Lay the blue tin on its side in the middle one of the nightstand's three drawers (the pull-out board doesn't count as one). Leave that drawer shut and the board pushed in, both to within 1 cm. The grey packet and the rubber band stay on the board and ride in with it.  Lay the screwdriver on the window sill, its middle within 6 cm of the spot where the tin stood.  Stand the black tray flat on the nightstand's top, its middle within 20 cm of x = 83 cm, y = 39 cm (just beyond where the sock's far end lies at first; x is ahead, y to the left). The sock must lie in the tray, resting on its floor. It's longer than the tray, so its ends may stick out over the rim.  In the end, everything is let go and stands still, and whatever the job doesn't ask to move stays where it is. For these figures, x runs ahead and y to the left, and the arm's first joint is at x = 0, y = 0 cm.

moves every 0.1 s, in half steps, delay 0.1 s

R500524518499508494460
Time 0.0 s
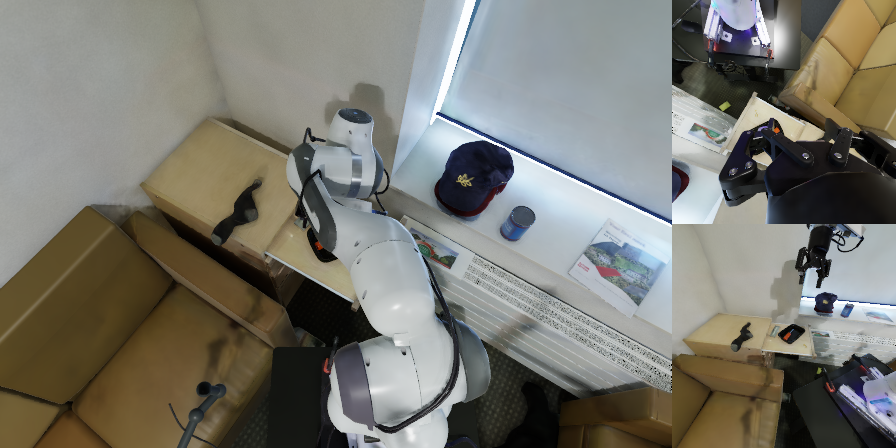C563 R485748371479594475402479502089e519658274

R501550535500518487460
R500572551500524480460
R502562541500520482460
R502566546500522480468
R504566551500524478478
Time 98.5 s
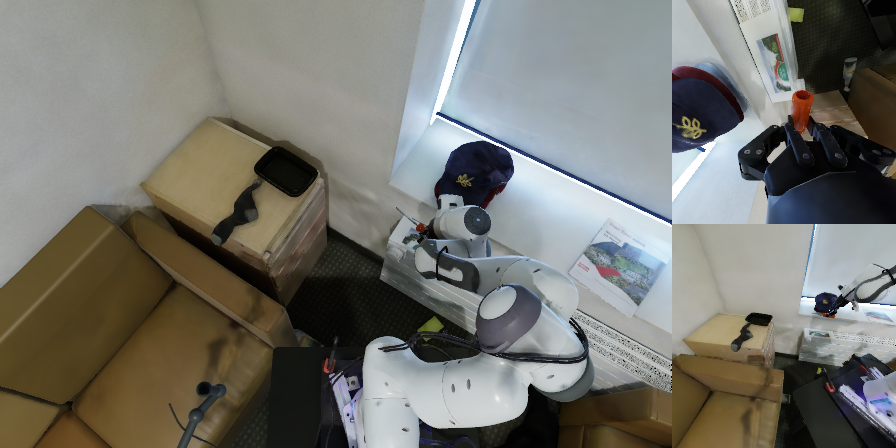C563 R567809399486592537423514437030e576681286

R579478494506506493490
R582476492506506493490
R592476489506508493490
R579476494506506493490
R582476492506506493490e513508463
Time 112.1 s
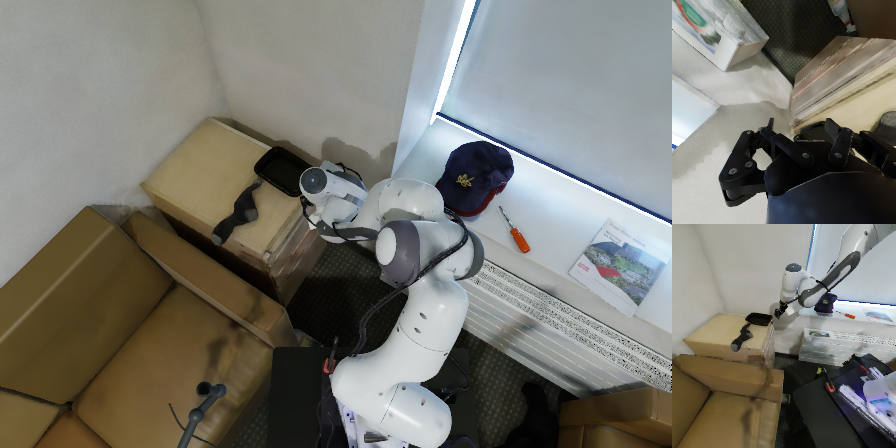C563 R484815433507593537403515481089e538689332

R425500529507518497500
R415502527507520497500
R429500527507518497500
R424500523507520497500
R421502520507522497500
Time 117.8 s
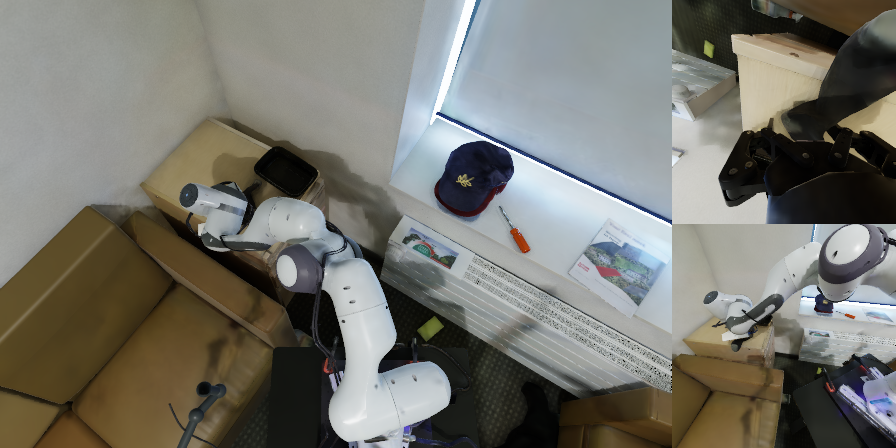C563 R415838430525592529406516530089e485731342

R493520523504490500500
R493516523504490500500
R492512521504490500500
R493506519505490502500
R493504517505490502500
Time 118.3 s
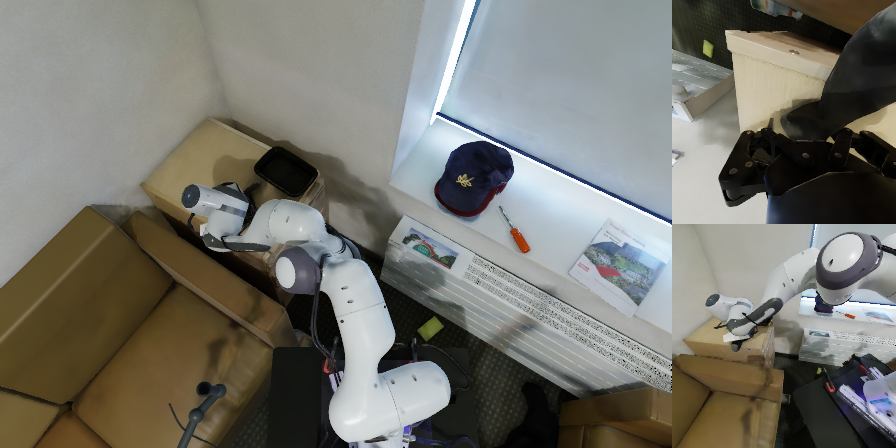C563 R415841431525592529406516530089e485733342

R492502515504490500500
R493502514504490500500
R494502512504492500500
R497502508503494501500
R500502504
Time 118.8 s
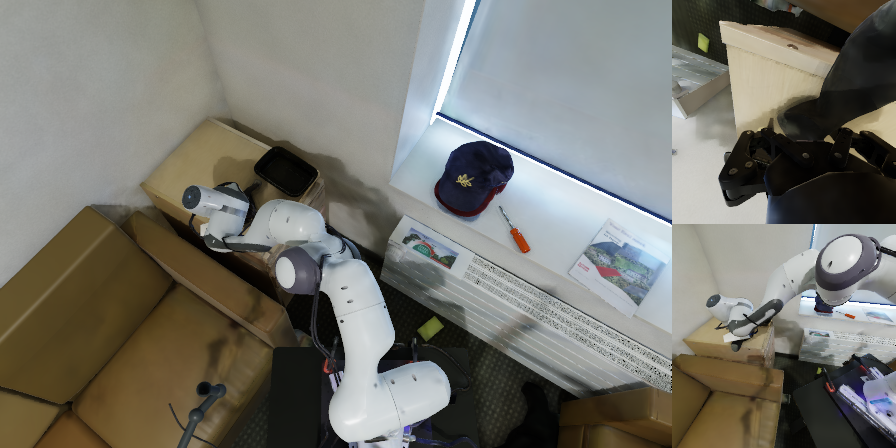C563 R414841433524592532405515527089e485734342

R501500502
hold
hold
hold
R502498499500500500460
R502498499500500500460
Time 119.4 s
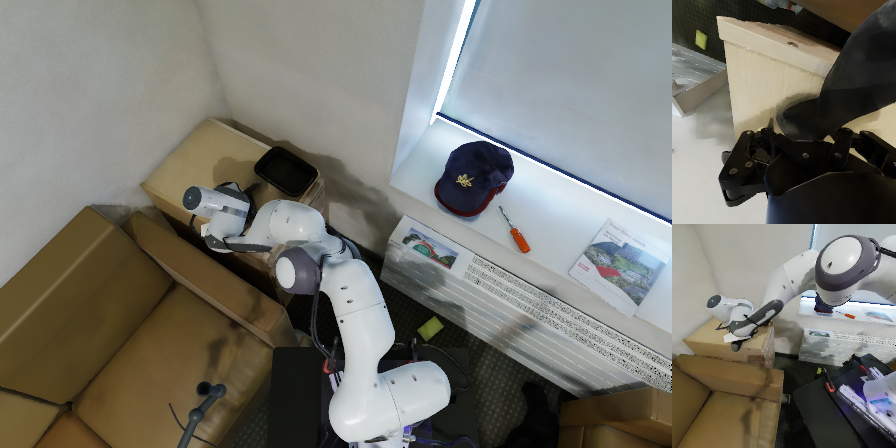C563 R414842433523592533405515526087e485734342

R502498499500500500460
R502498499500500500460
R501500497500500500460
R500502496500500500460
R500502496500500500460
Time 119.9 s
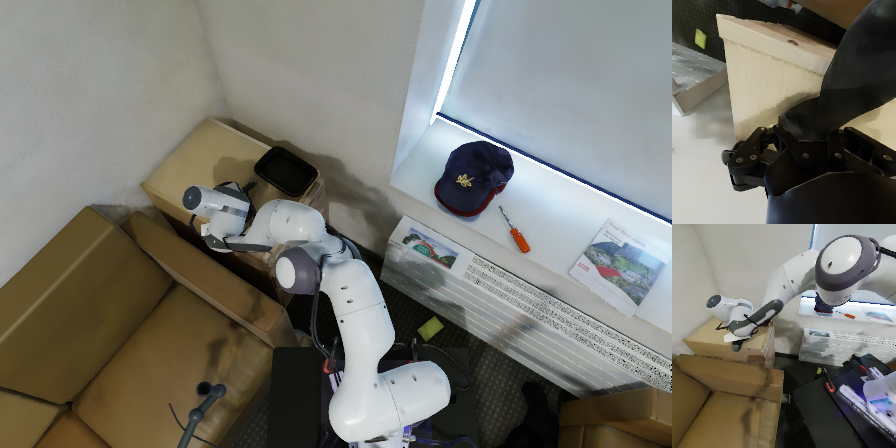C563 R414841434523591533405515526062e485734342

R500502496500500500460
R500502496
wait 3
R501462497
R501426497
R501390497
R505364496
R511390490
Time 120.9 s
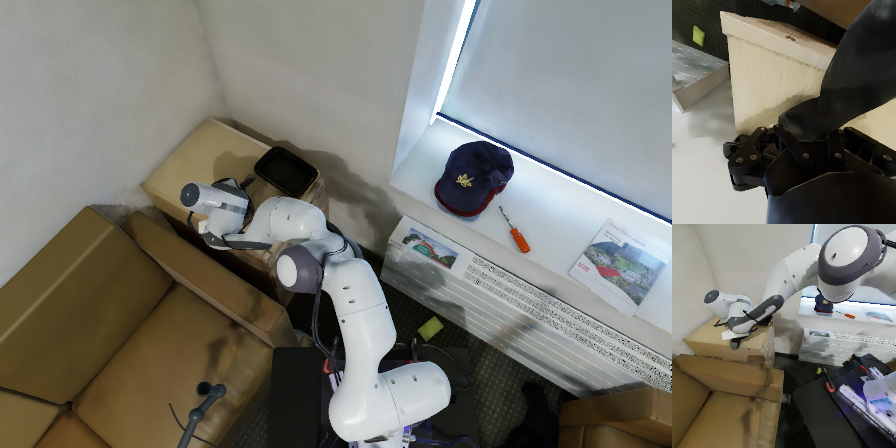C563 R413834435522591535404513525061e486730342

R516428482493502494490
R516466477493502494490
R512488479491502495490
R511494481492502497490
R509490487492504497490
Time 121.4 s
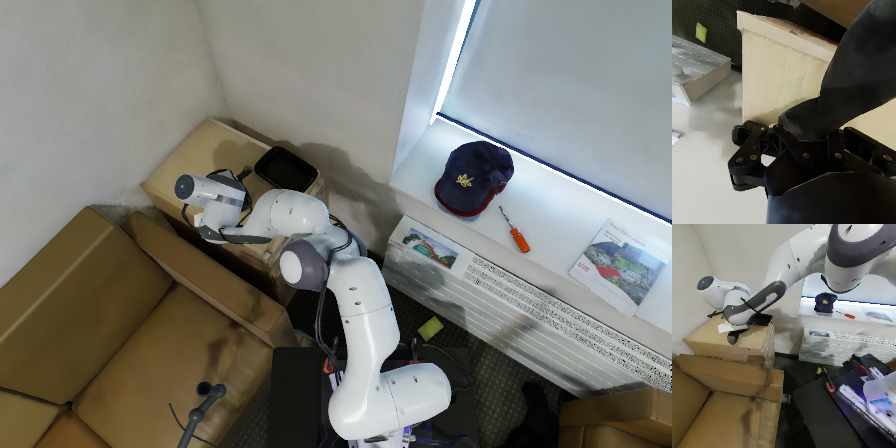C563 R413824435522591536404514525061e488723342

R506488490495502498490
R504486494
R501490497
R501494497
R500500500
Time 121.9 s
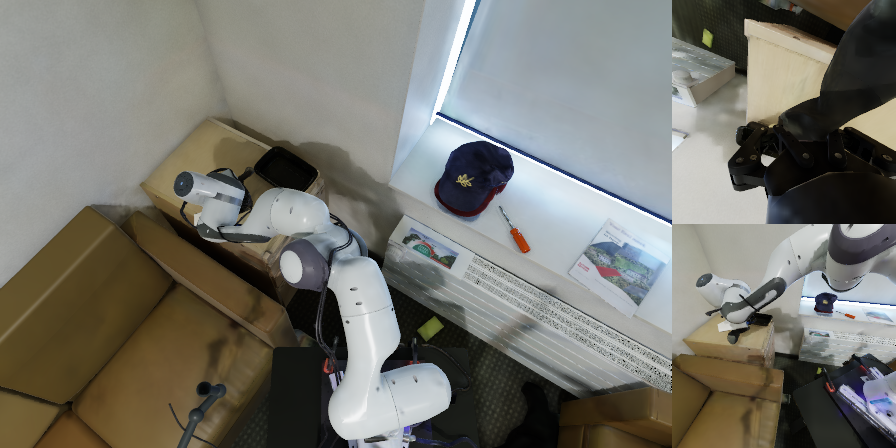C563 R414822433524591533405515526061e488721342

hold
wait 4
R514502520500484500490
R527500538500470500490
R539500554501456502490
R546498564504450503490
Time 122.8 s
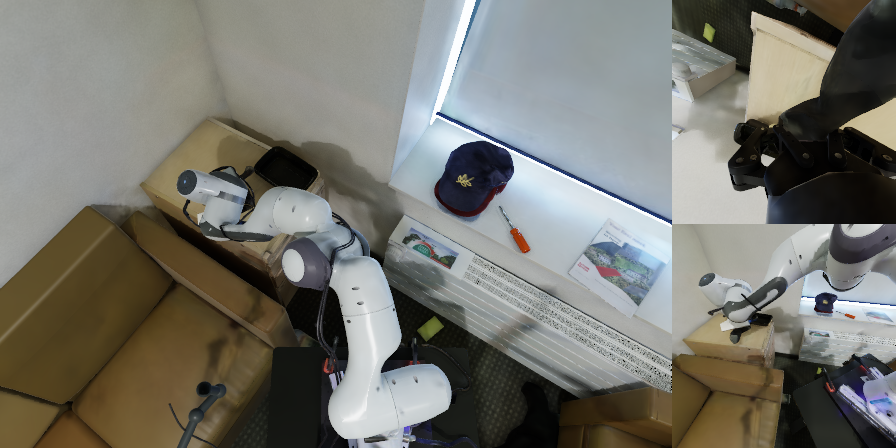C563 R417823435522592533403517518061e490721343

R547494566504446503490
R543494563505444502490
R537492560505442502490
R535492559505442502490
R535492559505442502490
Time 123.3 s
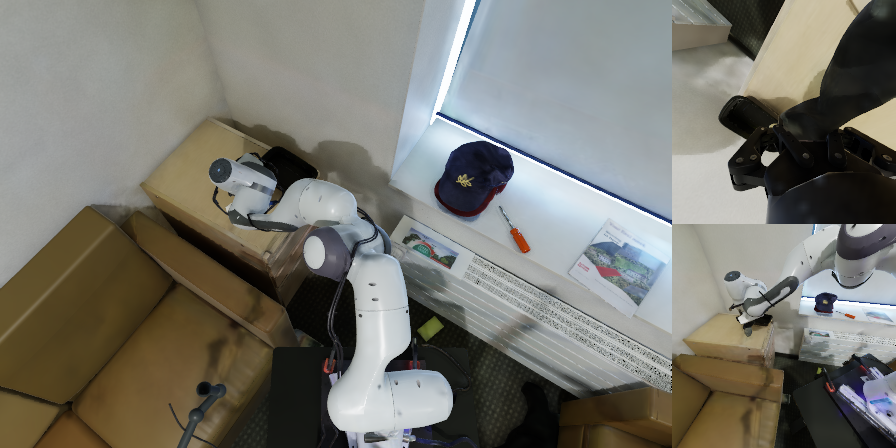C563 R427823447509592537402516485061e502720347

R534494562506442504490
R532498562506444504490
R532504562504444505490
R530508563504444505490
R527508567503444507490
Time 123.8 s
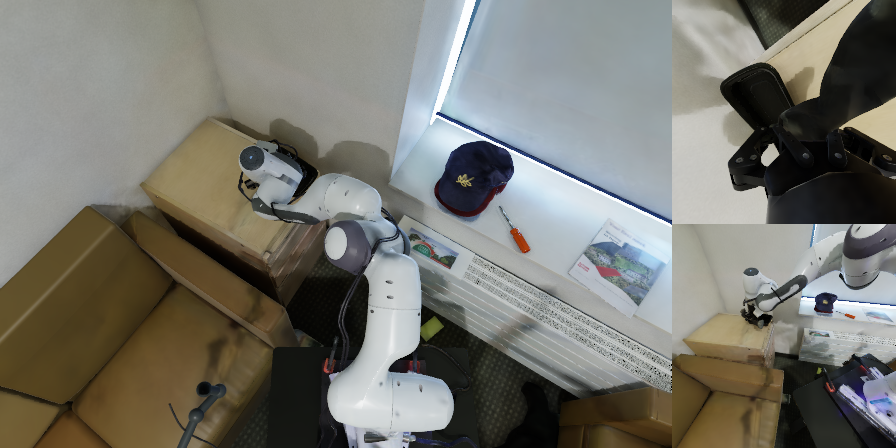C563 R438820458496592538416517449061e514723349

R528508573502446508490
R530510577502448508490
R532524582503458507490
R539542586503466507490
R528544569503480505490
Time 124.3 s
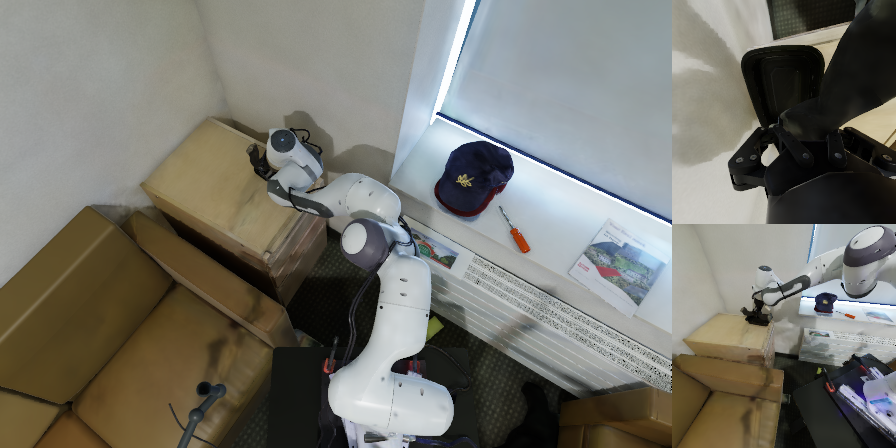C563 R445820468483592535435516426061e520730351

R520564552500490504490
R514574540
R506564531
R502566523
R502562519
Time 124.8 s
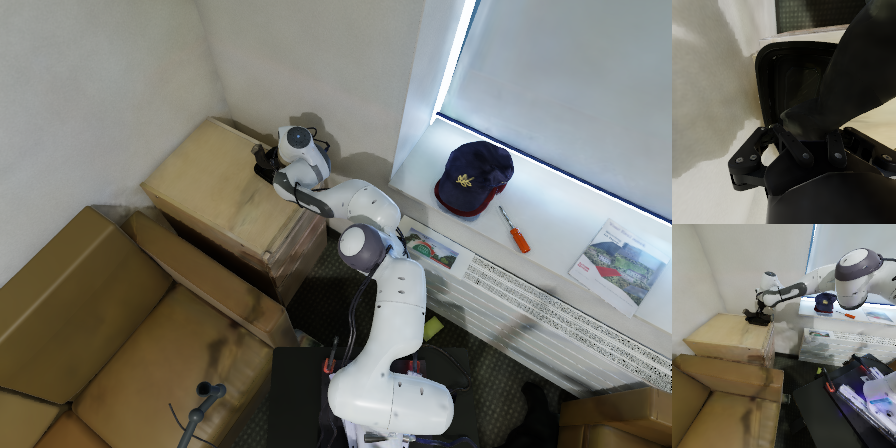C563 R449827474478592534440515421061e518741351

R503560516
R507548514
R507544514
R509542514
R508542512
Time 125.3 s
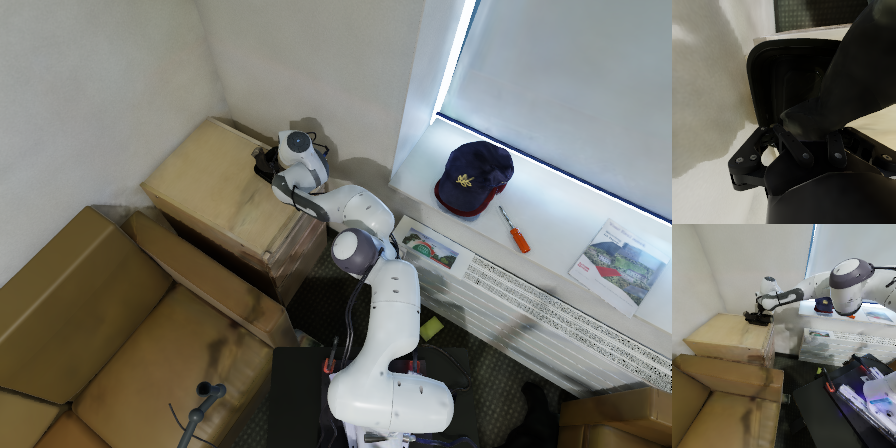C563 R448833475478592533440514421061e514747351

R508542512e468530493
R507544510e467530491
R509542514504504498490
R508534516507504497490
R509526518507504497490
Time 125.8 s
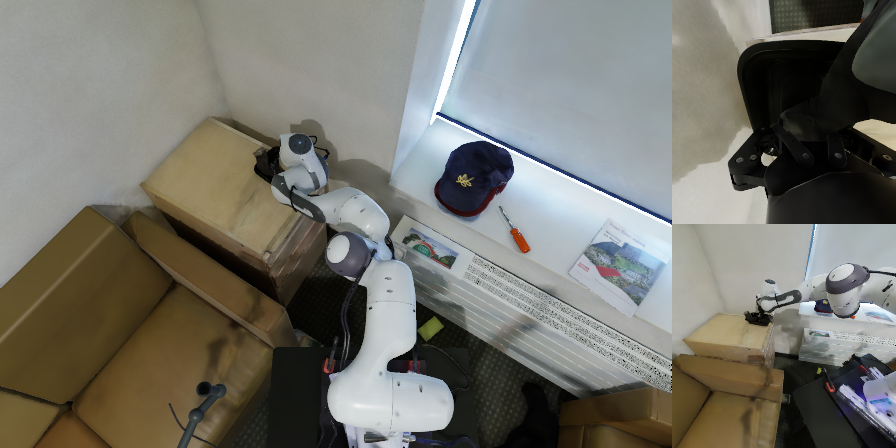C563 R448838474477592531440512421061e511749350

R510524517508502498490
R510522515508502498490
R510522515506502499490
R510522513505502497490
R508520512
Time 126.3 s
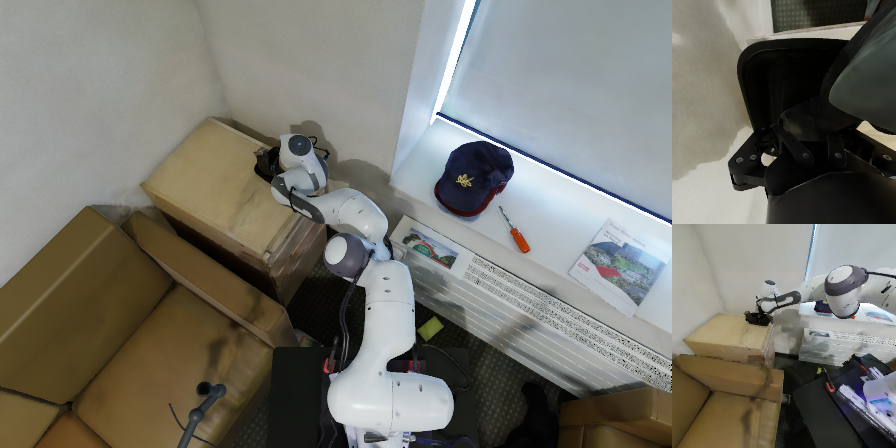C563 R448839475478592533440513421061e510750350

R504514509
R501506506
R503506501
R504506498
R503506496
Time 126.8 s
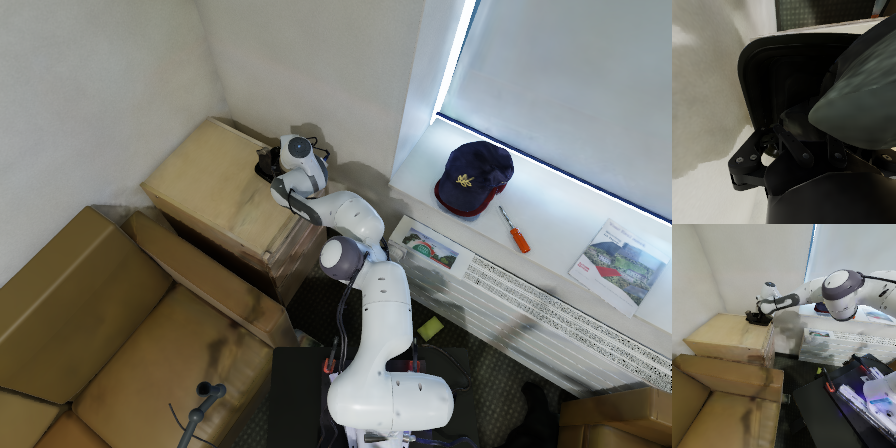C563 R448840477479591535439516422061e508752349

R503506496
R503506496
R503506496498500501520
R502506495498500501520
R502506495498500501520
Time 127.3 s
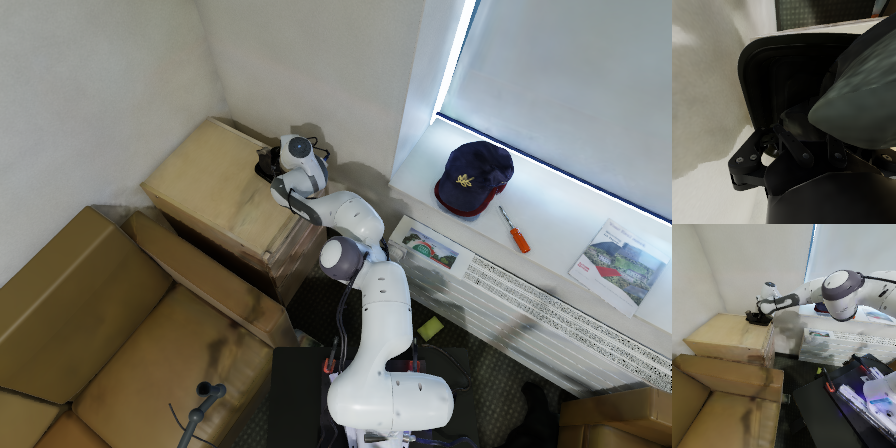C563 R449840477479591535439515422063e508753349

R503502496500500500514
R501496497500500500505
R499492498
R499492498
R499492498
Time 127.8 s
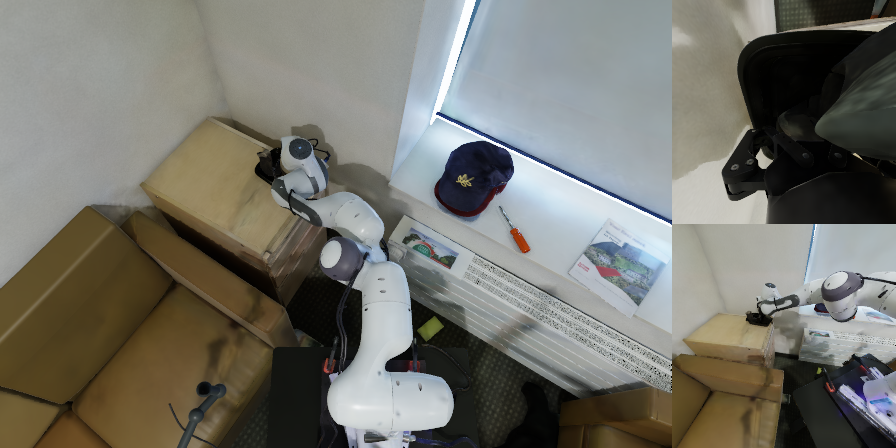C563 R449842477479591534439515422080e508753349

R499492498
R499492498
R499492498
R499494498
R503452492
R509410487
R516374482
R523354474
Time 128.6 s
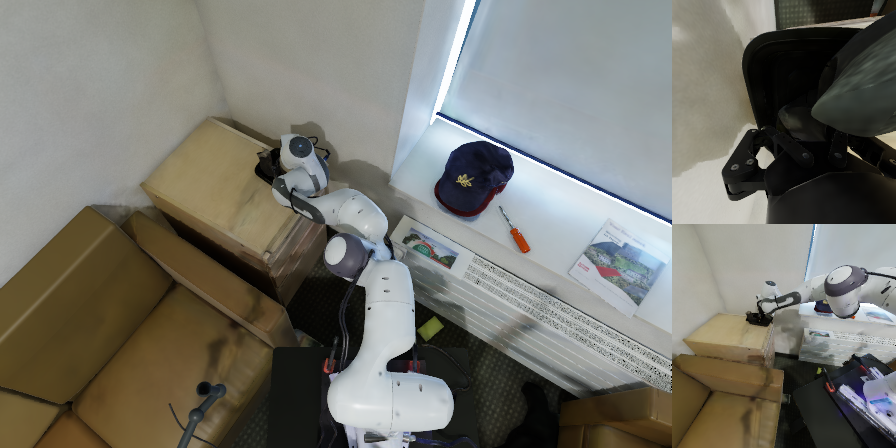C563 R449836476477591535439515422080e512748350

R521350466
R520354457
R514402460495500494500
R506444466495502494500
R500478476496502495500
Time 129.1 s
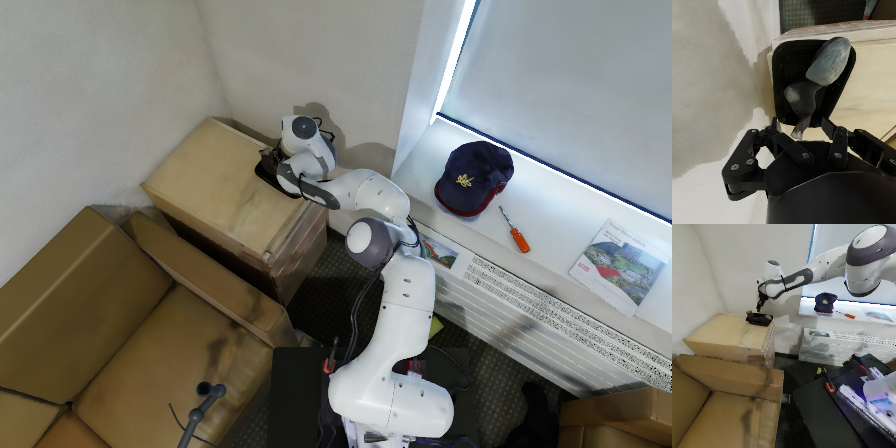C563 R453811474477591536440516422080e524727350

R493494486
R493494494
R495488503
R496486506
R496486506
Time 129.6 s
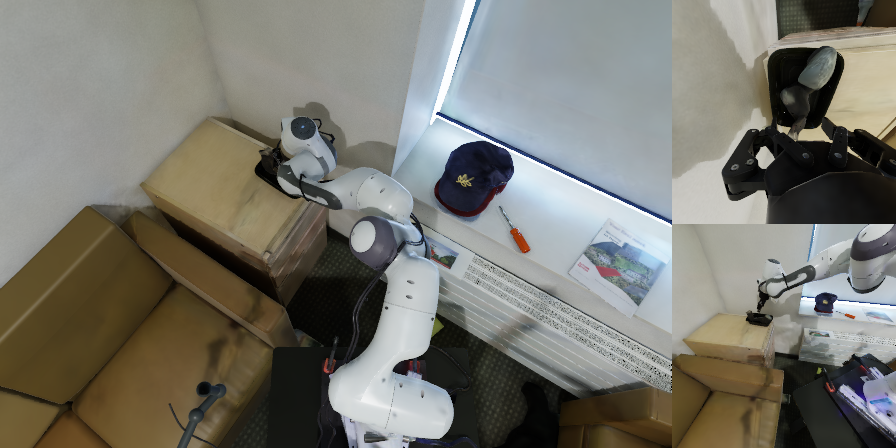C563 R453811471478591534440515422080e526724350

R496490506
R496494506
R498498505
R498502505
R498502505
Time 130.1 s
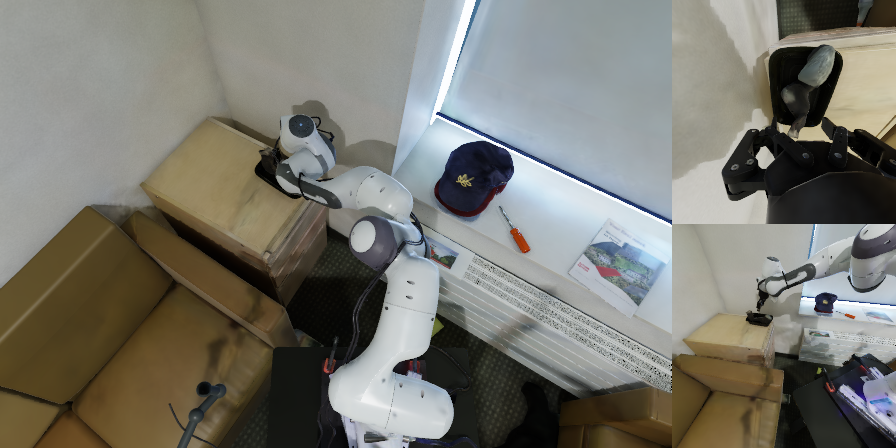C563 R452809471479592534439515422080e525723350

R498502505
R498504505
R499504503
R499506503
R499506503
R499506503
R499506503
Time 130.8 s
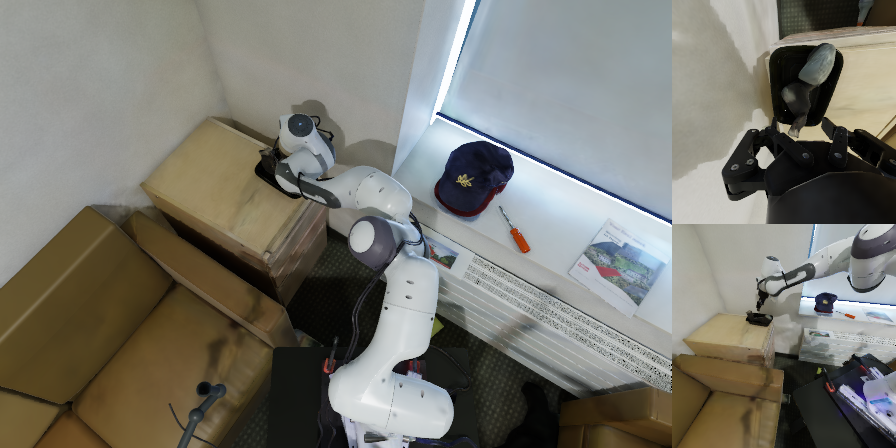C563 R452809471479592534439515422080e525724350

R501504502
hold
hold
hold
hold
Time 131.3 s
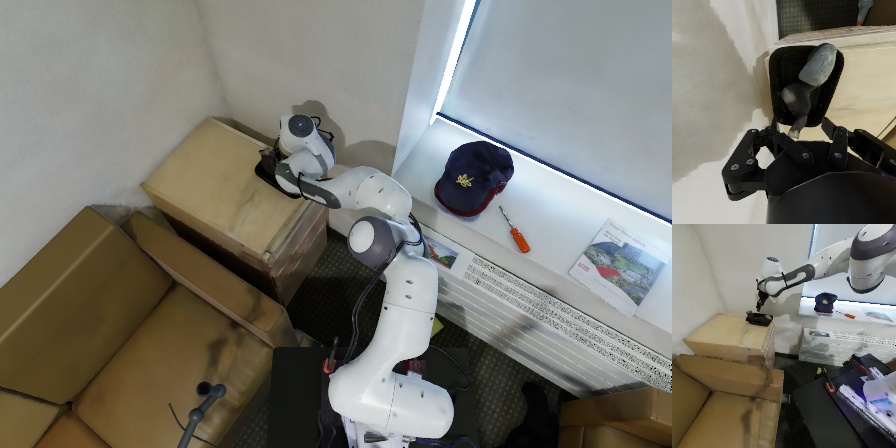C563 R452810471479592534439515422080e525724350

hold
hold
hold
hold
hold
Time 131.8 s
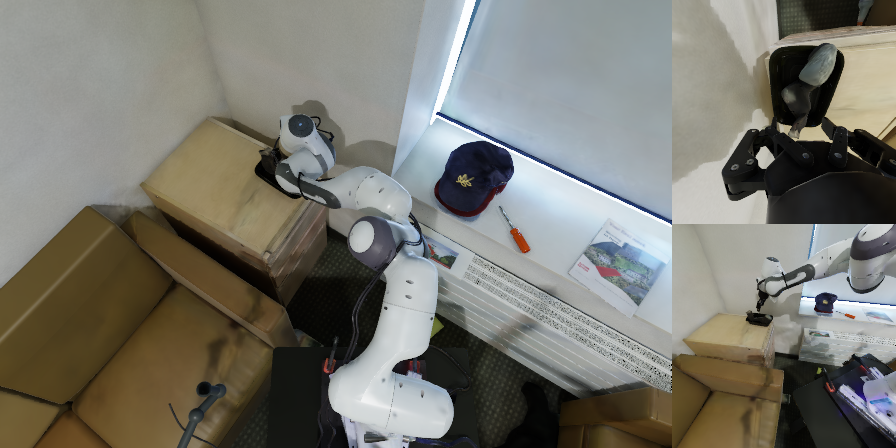C563 R452810471479592534439515422080e525724350

hold
hold
hold
hold
hold
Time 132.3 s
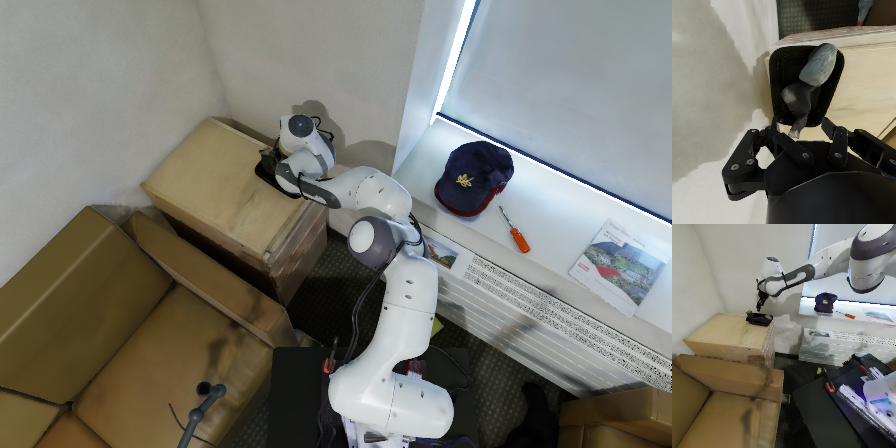C563 R452810471479592534439515422080e525724350

done
